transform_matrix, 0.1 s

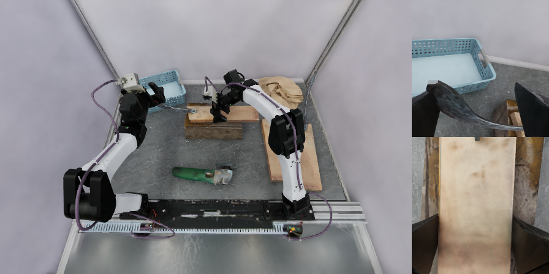R 435 0 118, 4 72 -69, 100 -1 4, 81. L 444 267 276, 100 -1 -3, 0 -97 26, 86. Camera -113 13 855, 49 3 -87, 1 -100 -3
right matrix: -0.025 0.999 0.038 0.435 0.689 -0.010 0.725 0.000 0.724 0.045 -0.688 0.118; gripper: 0.081
left matrix: 0.032 -0.004 0.999 0.444 0.256 -0.967 -0.012 0.267 0.966 0.256 -0.030 0.276; gripper: 0.086

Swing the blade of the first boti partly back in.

right matrix: 0.014 1.000 0.001 0.422 0.719 -0.011 0.695 -0.006 0.695 -0.009 -0.719 0.107; gripper: 0.040
left matrix: 0.026 0.010 1.000 0.444 0.068 -0.998 0.008 0.236 0.997 0.067 -0.027 0.308; gripper: 0.079
